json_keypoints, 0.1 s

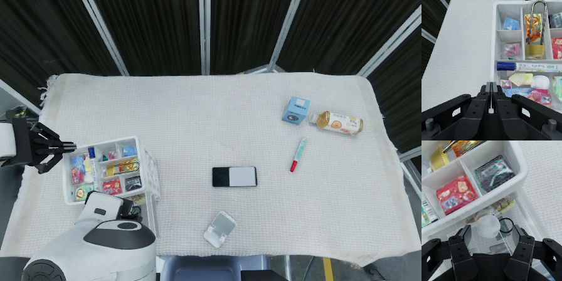R 294 197 185, 35 4 -93, -26 -96 -14, 59. L 457 336 263, 32 -43 -85, -95 -21 -25, 1. Camera 243 -39 851, 36 -1 -93, -2 -100 1
{"right": {"points": [251.7, 192.3, 296.8, 304.2, 234.8, 190.1, 283.8, 159.5, 179.2]}, "left": {"points": [418.9, 387.0, 364.3, 447.0, 333.7, 260.0, 467.2, 338.2, 265.4]}}

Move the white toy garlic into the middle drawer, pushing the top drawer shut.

{"right": {"points": [259.0, 199.8, 278.3, 306.0, 243.3, 169.5, 285.2, 168.3, 158.8]}, "left": {"points": [416.4, 387.1, 361.0, 443.8, 333.0, 256.9, 462.7, 337.2, 261.7]}}
